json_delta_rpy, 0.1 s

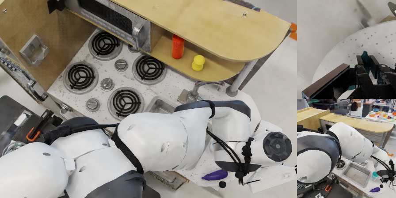R 617 -436 42, 12 -1 -99, -78 61 -10, 18. Camera 287 -270 1078, 29 19 -94, 56 -83 0

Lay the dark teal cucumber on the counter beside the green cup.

{"arm": {"position": {"x": -0.1, "y": -0.2, "z": -3.0}, "rotation": {"roll": -0.2, "pitch": 0.1, "yaw": -0.1}, "grip": 0.00}}
